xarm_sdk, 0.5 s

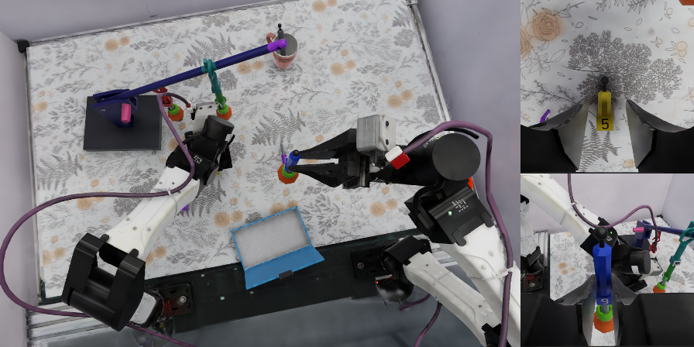R 218 -65 373, 26 97 4, 97 -26 1, 15. L 336 95 34, 48 -1 -88, -2 -100 1, 41. Camera 116 9 883, 18 -3 -98, -18 -98 0
right.set_servo_cartesian([218.5, -65.2, 373.4, 18.3, -87.8, -123.2])
right.set_gripper_position(135)
left.set_servo_cartesian([335.8, 95.3, 34.0, 179.7, -28.4, -0.8])
left.set_gripper_position(379)

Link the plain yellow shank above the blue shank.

right.set_servo_cartesian([218.6, -65.3, 373.6, 19.5, -87.8, -124.4])
right.set_gripper_position(0)
left.set_servo_cartesian([331.5, 97.3, 19.6, 179.7, -28.0, -1.3])
left.set_gripper_position(381)
